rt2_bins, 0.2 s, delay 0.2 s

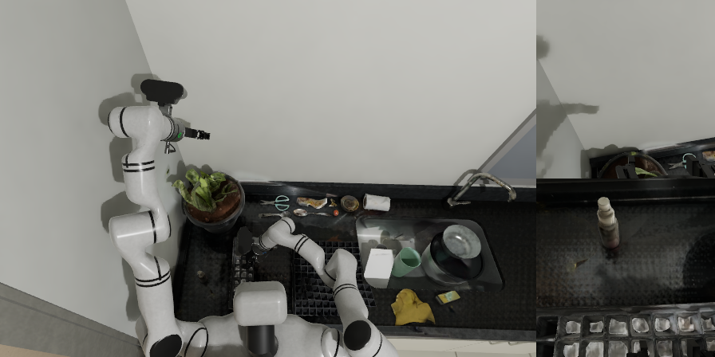R 342 93 51, -2 42 -91, 100 2 -1, 46. L 520 220 592, 61 -9 -79, -15 -99 0, 62. Camera -91 -10 1283, 56 2 -83, 3 -100 0

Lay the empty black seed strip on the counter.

0 129 128 145 128 128 128 68 128 128 128 128 128 128 0
